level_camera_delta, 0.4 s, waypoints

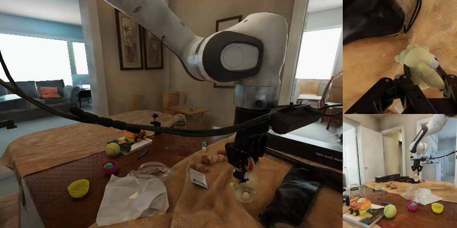R 182 247 370, 0 100 1, -85 0 -53, 38. Camera 385, 0 25 97, 100 0 0

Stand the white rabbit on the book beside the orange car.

R377429614499510501462
